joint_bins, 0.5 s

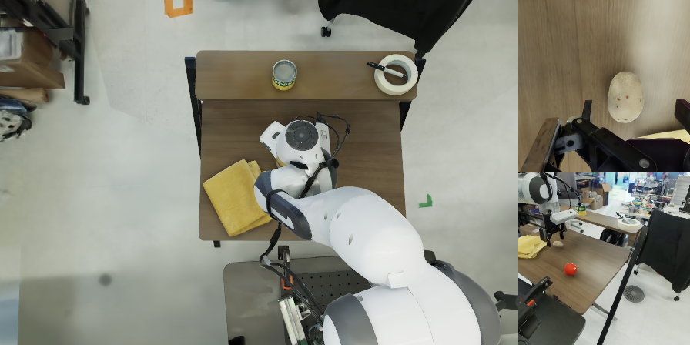R joints 5 49 7 -105 -10 154 -75, 609 136 30, 0 1 -100, -100 -5 0, 90. Camera 419 225 1095, 16 -1 -99, -2 -100 0

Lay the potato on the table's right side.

129 133 127 131 127 130 129 140
